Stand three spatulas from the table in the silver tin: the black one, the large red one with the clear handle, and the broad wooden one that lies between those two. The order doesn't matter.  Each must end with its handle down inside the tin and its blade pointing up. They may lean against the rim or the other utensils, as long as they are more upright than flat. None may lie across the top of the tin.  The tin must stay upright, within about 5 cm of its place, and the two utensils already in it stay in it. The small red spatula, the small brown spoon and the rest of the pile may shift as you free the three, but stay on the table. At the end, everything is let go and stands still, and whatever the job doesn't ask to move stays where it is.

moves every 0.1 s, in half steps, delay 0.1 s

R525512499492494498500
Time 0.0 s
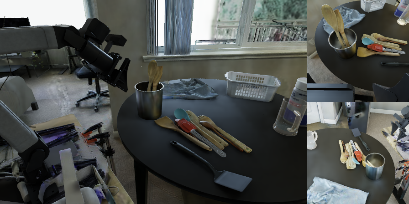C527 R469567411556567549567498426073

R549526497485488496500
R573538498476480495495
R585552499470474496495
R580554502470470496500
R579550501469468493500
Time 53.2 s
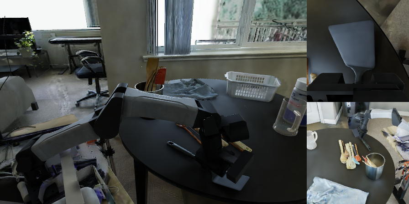C527 R546623368527595515426530440015

R503500488499502498486
R505500489
R505500491
R504500495
R504500495
R504500495
R504500495
R504500495
R503500497
R503500497
R503500497
R503500497
R503500497
R503500497
R507472496500500494490
R511446497499500487490
R517408499498498479490
R521370498496496470490
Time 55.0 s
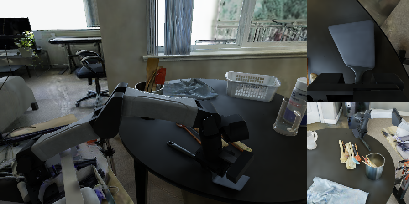C527 R546623368527595515426531440015

R518340511491486458490
R520348512493486460490
R517340519488480453490
R514346537486472448490
R495350553481466449490
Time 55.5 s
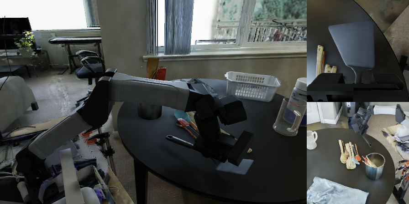C527 R545610368536592514432536436015

R490342564480462445490
R505362547487472451490
R504358543488474449490
R500358544486474448490
R481354551482470447490
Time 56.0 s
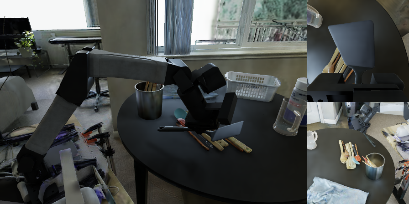C527 R540593379552584515456542420015

R474338563480466445490
R487358554487474451490
R485354554489474451490
R476358554487474451490
R462356562483472451490
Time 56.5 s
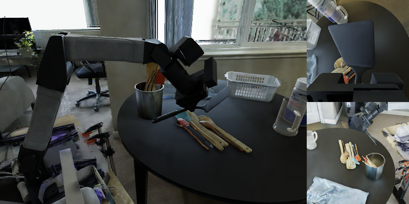C527 R535577390565573520481541411015

R452340576482470447490
R467360559490476456490
R463358558490476454490
R456362558490478456490
R447356568486476452490
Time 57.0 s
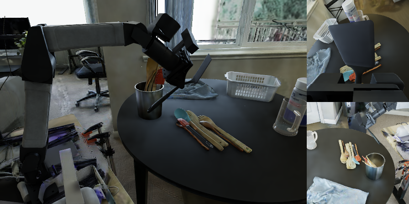C527 R526561404574562527506534406015

R455372556493482460490
R451360563493480459490
R451348561494482455490
R466360538497488460490
R451356555499486460490
